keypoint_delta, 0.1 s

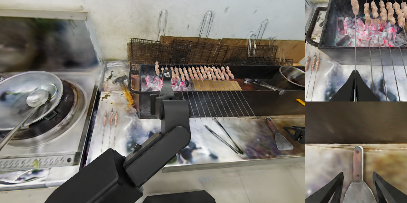R 790 577 247, -6 64 77, 100 0 8, 50. L 61 382 269, -5 71 70, 100 0 8, 2. Camera 667, 6 83 56, 100 -7 0

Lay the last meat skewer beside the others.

R500500500496500500504500500 L478500492497500500506500501
